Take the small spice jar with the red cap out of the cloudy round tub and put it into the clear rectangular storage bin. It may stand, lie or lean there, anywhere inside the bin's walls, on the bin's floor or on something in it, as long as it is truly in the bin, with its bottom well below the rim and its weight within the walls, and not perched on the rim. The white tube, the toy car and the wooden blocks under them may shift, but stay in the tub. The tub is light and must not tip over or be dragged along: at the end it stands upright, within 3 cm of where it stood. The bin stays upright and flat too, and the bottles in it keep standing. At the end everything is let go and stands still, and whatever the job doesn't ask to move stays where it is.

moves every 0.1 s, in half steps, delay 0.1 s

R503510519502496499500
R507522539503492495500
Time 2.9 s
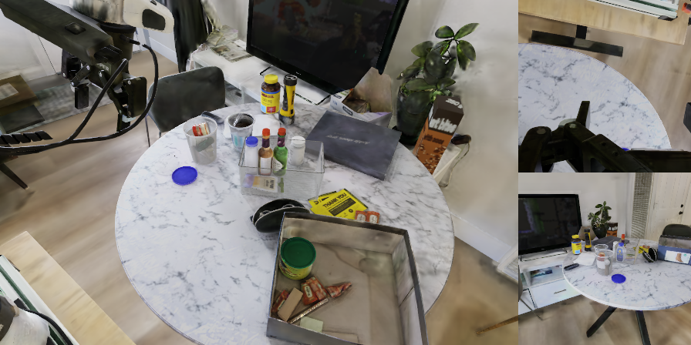C544 R433577357468594485415479548088e376495279

R512538569506488491500
R514550592509484490500
R517564613511478488500
R520572628512476486500
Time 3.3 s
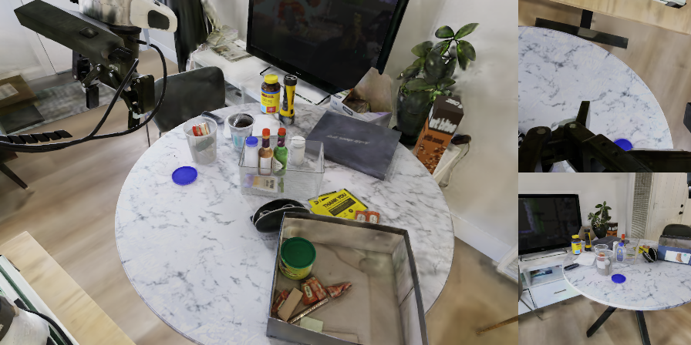C544 R434581365473595487412481544088e378494282

R523576640514474487500
R525576648514472485500
R528574653514472485500
R531572656514472485500
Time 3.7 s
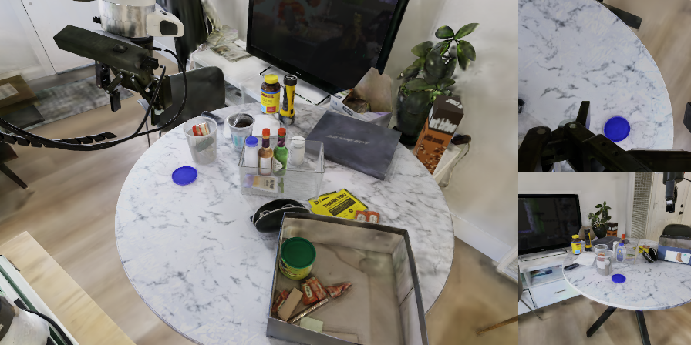C544 R436593384483598490406487532088e385493293

R533574657514470485500
R536576655512470484500
R538578654513470483478
R538580656513470483478
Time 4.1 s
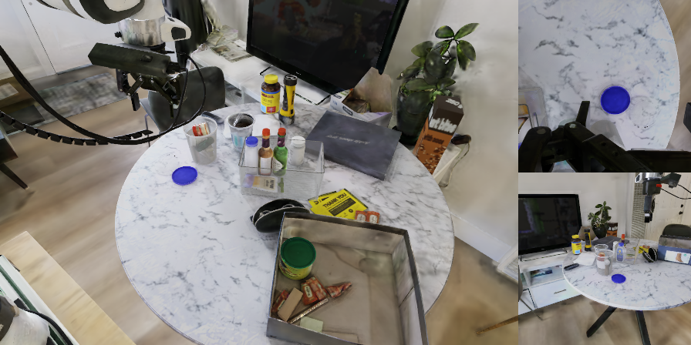C544 R439604405491600496402492519086e392494308

R538582656513470483481
R536584655513472483492
R537584651513472483500
R534582646513474483500
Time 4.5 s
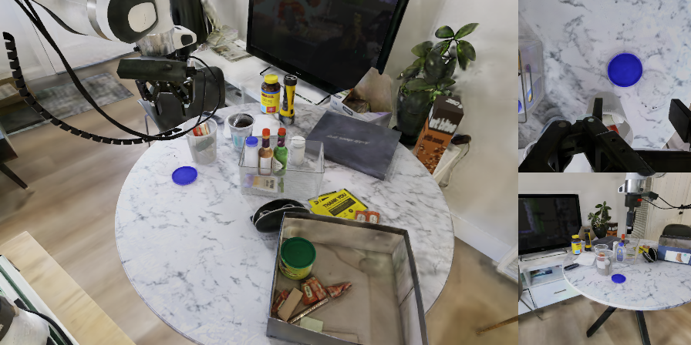C544 R443617425500600502400500506066e398500325

R534582638512474484500
R533582634510476484500
R531582623510478486500
R529582614509480488500
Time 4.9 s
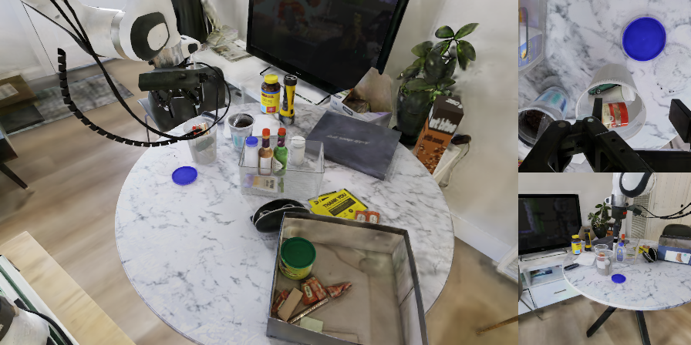C544 R446630442507599508400507495066e404508339

R526578593509484490500
R524572576506486491500
R520546552504490493500
R518522537503492495500
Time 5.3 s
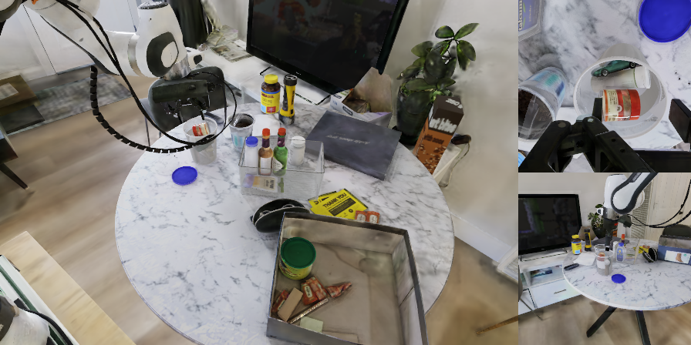C544 R448642453510599511401511489066e407517349

R514500526503494495500
R514490520503496497500
R511488515503496497500
R511490513503496497500
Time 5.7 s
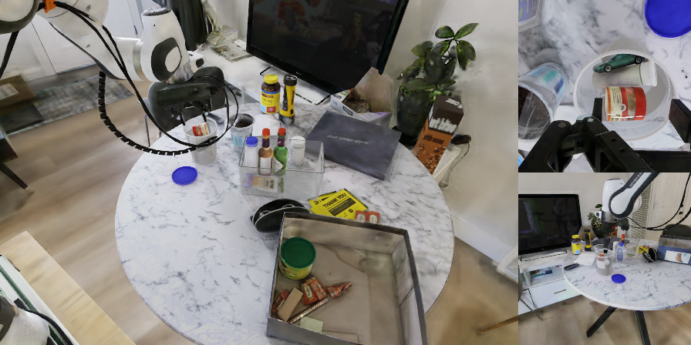C544 R449644456510599512401512488066e408520352

R508494508
R507498506
R503500503
hold
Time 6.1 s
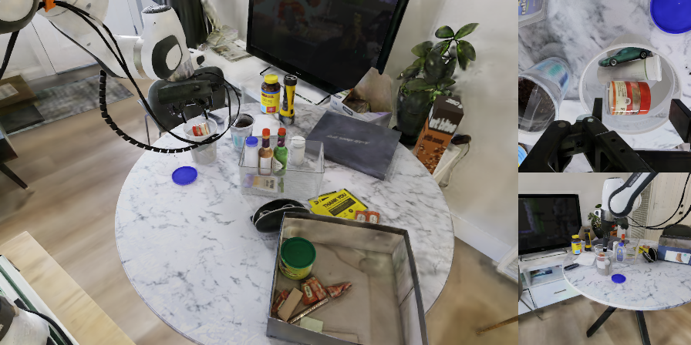C544 R450643457511599513402513487066e408520352

hold
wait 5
R501516502498502500500
R503534505499504498500
R502544507499506498500
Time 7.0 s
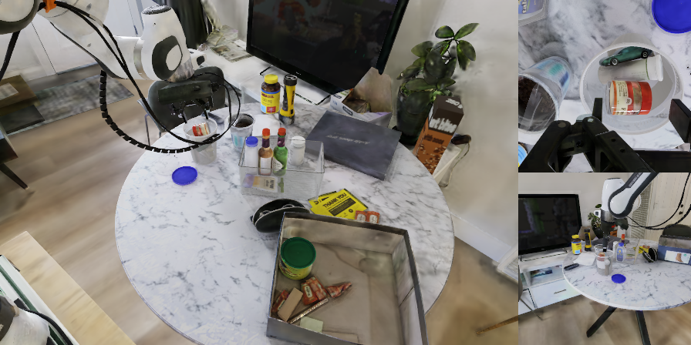C544 R450644457512598513402514487066e408521352

R502546507499506498500
R502540509499508498500
R503530511500508500500
R503524511500506500500
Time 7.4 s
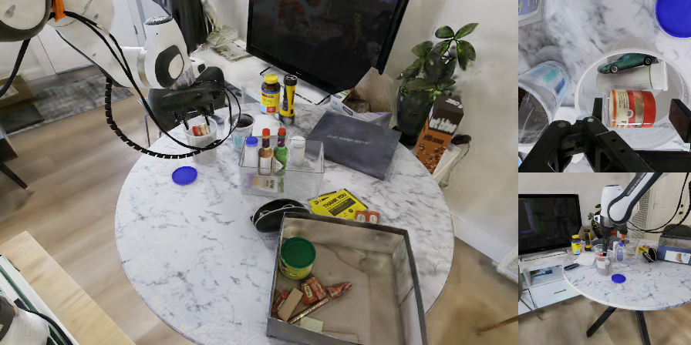C544 R450650457513598512402514486066e408524355

R503522511500506500500
R501522511502506500500
R501522511502506500500
R502516509502506500500
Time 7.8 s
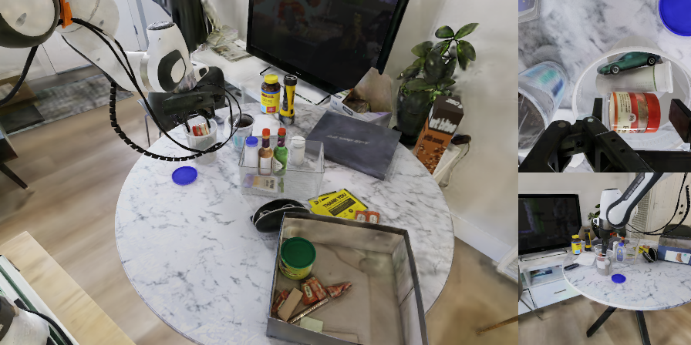C544 R451654459513598512402514486066e409527357

R502514509500506500500
R502514509500506500500
R502512509500506500500
R502514509500506500500
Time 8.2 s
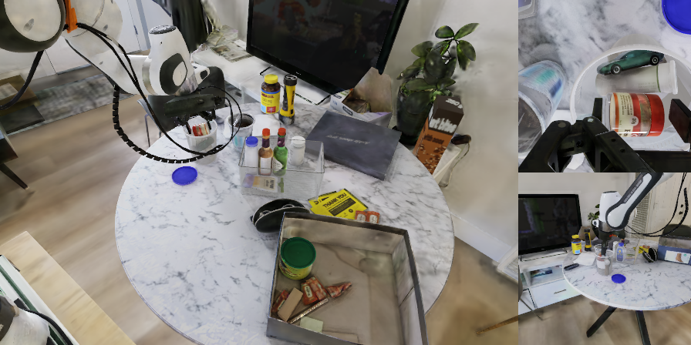C544 R451656460513598512402514486066e409529358

R501514511500506500500
R502512509500506500500
R502508507500506500500
R501506504500506500500
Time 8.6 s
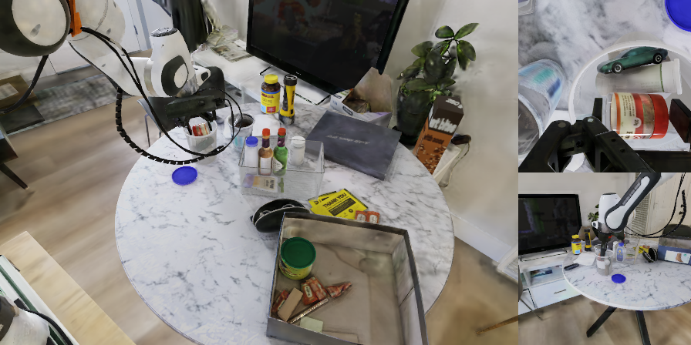C544 R451658461513598512402514486066e409531359

R501502502500506500500
R500500502500506500500
R500500500500506500460
R498500500500506500460
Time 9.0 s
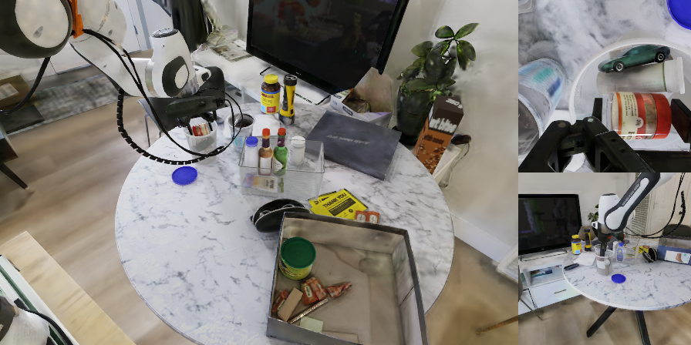C544 R452658461513598512402515486065e410531360

R498500500500506500460
R499500498500504500460
R499500498500504500460
R499500498500502500460
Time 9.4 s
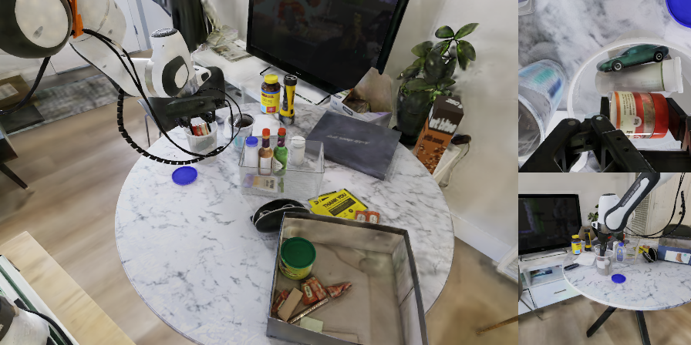C544 R452658462513598512402515489054e410532360

hold
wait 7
R499482498
R499462498
R499444496
